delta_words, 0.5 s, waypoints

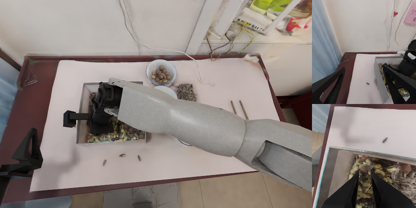R -167 539 111, -41 87 -27, -28 16 95, 28. L -296 359 61, -7 14 99, 100 0 7, 89. Camera 603, 9 92 38, 100 -10 0

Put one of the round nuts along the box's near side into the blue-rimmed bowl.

R down 17 near 7 tipaway 0 open 1 L right 0 tipaway 0 close 1
